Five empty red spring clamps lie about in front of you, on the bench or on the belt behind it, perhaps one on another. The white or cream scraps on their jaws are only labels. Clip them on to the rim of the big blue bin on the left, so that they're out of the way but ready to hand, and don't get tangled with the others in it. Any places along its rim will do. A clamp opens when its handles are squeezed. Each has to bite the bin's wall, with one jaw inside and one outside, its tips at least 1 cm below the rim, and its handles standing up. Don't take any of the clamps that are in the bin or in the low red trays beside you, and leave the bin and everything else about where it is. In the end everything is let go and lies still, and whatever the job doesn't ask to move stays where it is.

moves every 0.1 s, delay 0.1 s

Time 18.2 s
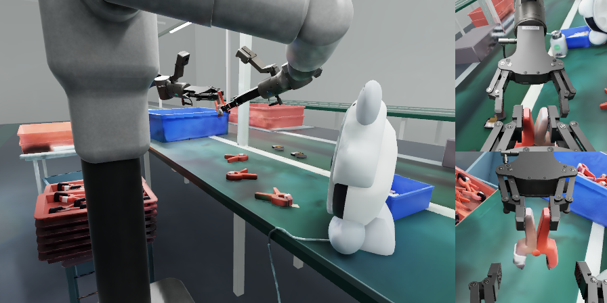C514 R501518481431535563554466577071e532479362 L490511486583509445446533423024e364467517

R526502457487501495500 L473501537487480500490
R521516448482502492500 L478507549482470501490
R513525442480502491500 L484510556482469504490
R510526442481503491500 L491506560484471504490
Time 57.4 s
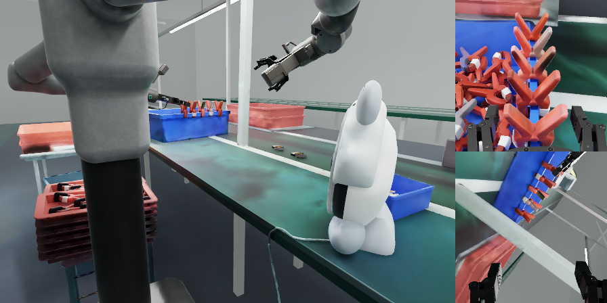C514 R526498474446535577441419495071e533459350 L450522565574526562564503423072e338494471

L483483487498503502500
L479479485496505503500
L472475488495507504500
L469474491494508504500
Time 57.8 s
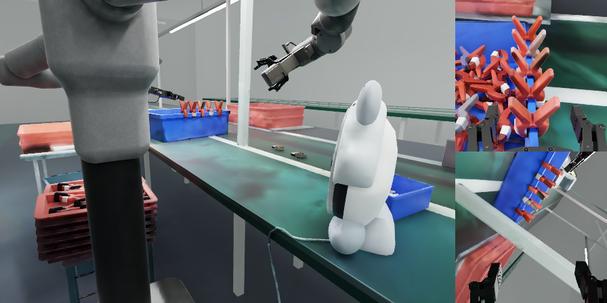C514 R526498474446535577441419495071e533459350 L443514559578531555558499418072e336490464

L477475495500503501500
L487477497505499498500e501506479
L500485494506498497500e504514483
L506489497506497497500
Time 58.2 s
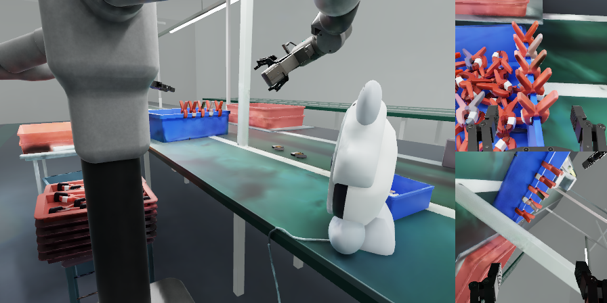C514 R526498474446535577441419495071e533459350 L436506557578529555557502418072e334488458

L506495496503498498500
L503498497
L502499498
L502499499
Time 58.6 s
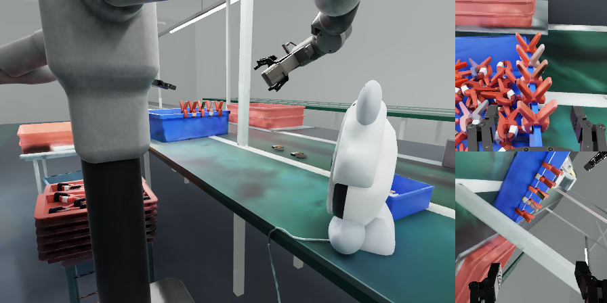C514 R526498474446535577441419495071e533459350 L438505557578526557559503419072e335490456

hold
hold
hold
hold
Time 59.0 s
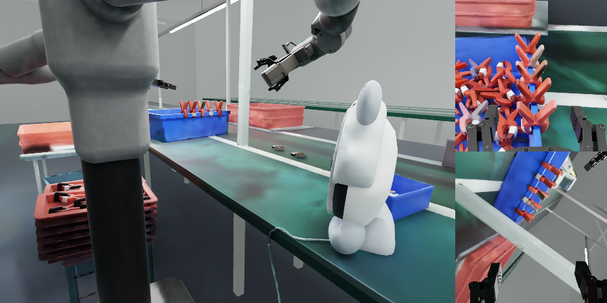C514 R526498474446535577441419495071e533459350 L438504557578526557559503419072e335490456

hold
hold
hold
hold
